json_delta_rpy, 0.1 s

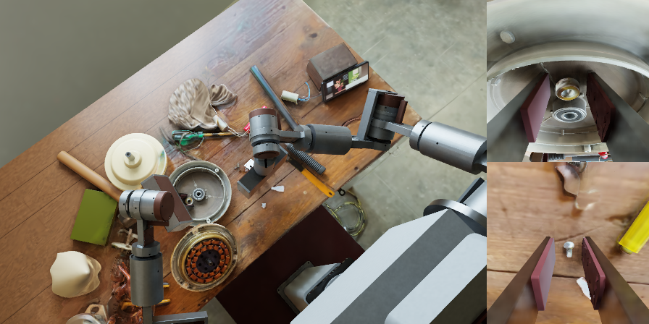R 382 -64 17, 0 1 -100, 10 -100 -1, 22. L 477 144 20, -5 -34 -94, 99 -16 1, 31. Camera 206 153 1206, 21 -18 -96, -65 -76 0

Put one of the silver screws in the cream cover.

{"right": {"position": {"x": 0.3, "y": -0.3, "z": -2.1}, "grip": 0.20}, "left": {"grip": 0.36}}
